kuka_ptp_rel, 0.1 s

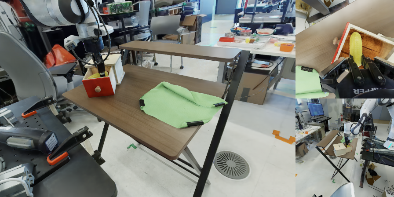R joints 8 37 8 -114 -13 151 44, 573 180 76, 0 0 -100, 31 95 0, 24. Camera 295 -458 342, 54 66 -52, 73 -68 -10

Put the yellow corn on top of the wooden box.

PTP_REL {A1 -0.24, A2 -1.27, A3 0.33, A4 -0.36, A5 0.31, A6 -0.96, A7 -0.22}
GRIP(0.6)
